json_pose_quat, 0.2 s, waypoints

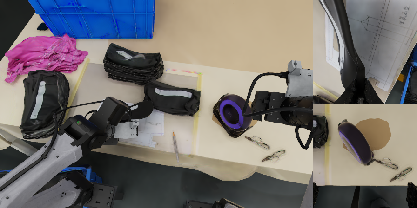R 275 -280 298, 44 -1 -90, -2 -100 0, 94. L 228 174 100, 43 11 -90, -88 -17 -44, 9. Camera 23 -20 752, 43 7 -90, 16 -99 0
{"right": {"position": [0.275, -0.280, 0.298], "rotation": [0.003, 0.975, -0.009, 0.224], "gripper": 0.094}, "left": {"position": [0.228, 0.174, 0.100], "rotation": [0.182, -0.752, 0.618, -0.136], "gripper": 0.009}}

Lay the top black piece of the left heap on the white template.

{"left": {"position": [0.207, 0.170, 0.073], "rotation": [0.205, -0.774, 0.580, -0.147], "gripper": 0.000}}
